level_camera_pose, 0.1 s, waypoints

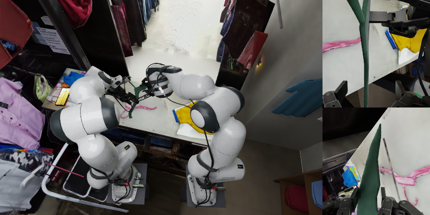R -142 988 724, -69 64 34, 36 71 -60, 41. L -190 998 604, 65 75 -16, 68 -66 -32, 85. Camera 1184, -1 87 50, 100 1 0
R464747431431564534536571440041 L453749401565575484568434468085

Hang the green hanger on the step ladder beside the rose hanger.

R464747432431564534536571440002 L453752402564576487569436467084
